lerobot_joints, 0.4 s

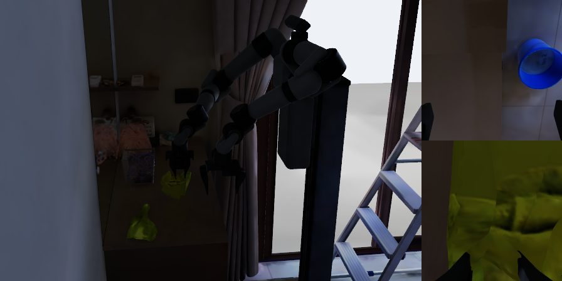R joints -51 1 -72 -82 -14 73 -63, 428 74 89, -1 0 -100, 100 -5 0, 28. L joints -57 94 -75 -123 -3 19 -55, 309 357 162, 2 1 -100, -100 -1 -2, 89. Camera 489 1737 836, -10 -93 -34, -99 10 0
{"right_j1.pos": -50.6, "right_j2.pos": 1.5, "right_j3.pos": -72.0, "right_j4.pos": -82.3, "right_j5.pos": -13.7, "right_j6.pos": 72.8, "right_j7.pos": -63.5, "right_grip.pos": 32, "left_j1.pos": -56.9, "left_j2.pos": 93.9, "left_j3.pos": -74.5, "left_j4.pos": -122.5, "left_j5.pos": -3.4, "left_j6.pos": 19.2, "left_j7.pos": -54.6, "left_grip.pos": 99}

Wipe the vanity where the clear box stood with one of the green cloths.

{"right_j1.pos": -50.9, "right_j2.pos": 12.4, "right_j3.pos": -72.6, "right_j4.pos": -92.9, "right_j5.pos": -12.3, "right_j6.pos": 72.9, "right_j7.pos": -61.5, "right_grip.pos": 28, "left_j1.pos": -56.9, "left_j2.pos": 93.9, "left_j3.pos": -74.5, "left_j4.pos": -122.5, "left_j5.pos": -3.4, "left_j6.pos": 19.2, "left_j7.pos": -54.6, "left_grip.pos": 99}
